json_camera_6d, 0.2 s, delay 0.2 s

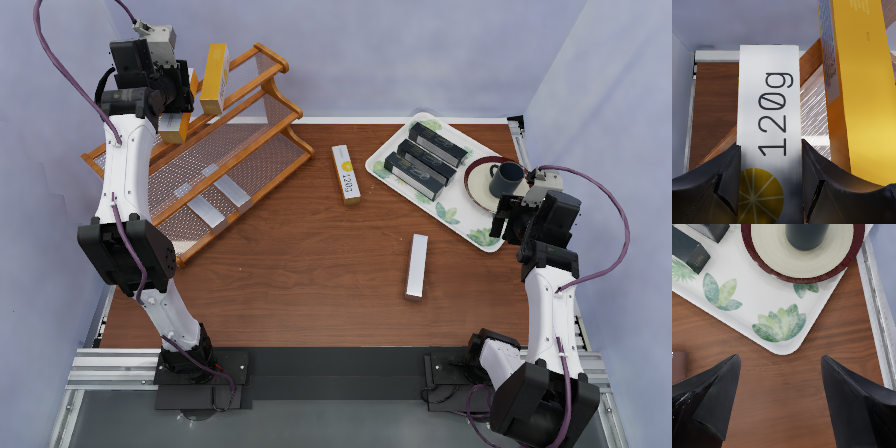R 392 -4 910, 13 -42 90, 99 15 -7, 67. L -342 -280 890, 0 -50 87, 100 0 1, 39. Camera 966, 1 -49 -87
{"right": {"position": [0.392, -0.004, 0.910], "rotation": [0.101, -0.895, -0.434, 0.987, 0.145, -0.071], "gripper": 0.067}, "left": {"position": [-0.342, -0.280, 0.890], "rotation": [0.005, -0.867, -0.499, 1.000, 0.003, 0.006], "gripper": 0.039}}

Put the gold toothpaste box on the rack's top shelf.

{"right": {"position": [0.392, -0.004, 0.910], "rotation": [0.100, -0.895, -0.435, 0.987, 0.145, -0.072], "gripper": 0.068}, "left": {"position": [-0.341, -0.275, 0.890], "rotation": [0.001, -0.875, -0.484, 1.000, -0.005, 0.010], "gripper": 0.000}}
